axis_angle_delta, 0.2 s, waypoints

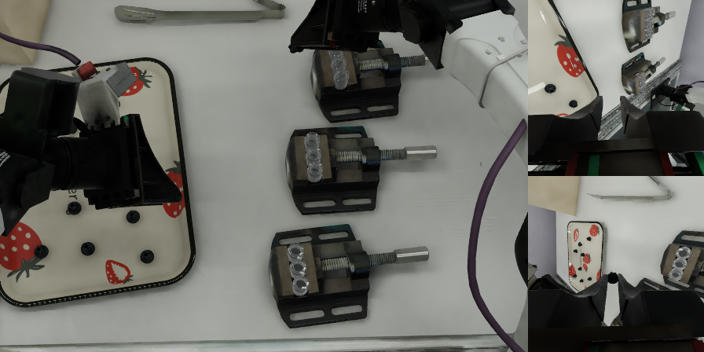R 458 -61 173, 44 66 -62, 25 -74 -62, 17. L 261 115 127, 29 -64 -71, -11 -76 64, 25. Camera -5 5 857, 37 -2 -93, -1 -100 2

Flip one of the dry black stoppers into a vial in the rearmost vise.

right position: 1.9 -3.0 -3.4; rotation: -0.99 0.09 0.10 16.3; gripper: 0.0
left position: -2.1 1.9 -2.7; rotation: 1.00 -0.04 0.06 14.8; gripper: 2.5
